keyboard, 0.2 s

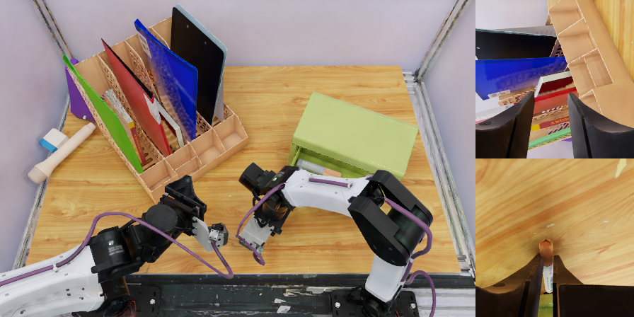R 95 957 407, -6 99 8, -85 -9 52, 12. L -116 779 388, 50 35 79, -10 93 -35, 35. Camera 972, -1 86 51, 100 1 0

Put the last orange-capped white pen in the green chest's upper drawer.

R> d2 r10 s4 e8 j1 x12 L> x1
